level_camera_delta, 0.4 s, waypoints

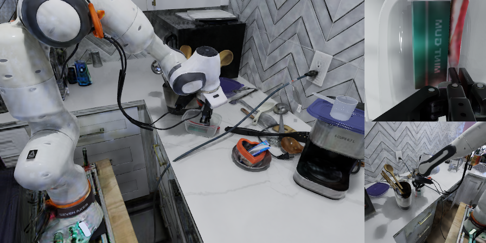R 103 549 771, 8 97 23, 33 -25 91, 7. Camera 574, 0 57 82, 100 1 0

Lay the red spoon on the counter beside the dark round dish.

R505506504501500499505
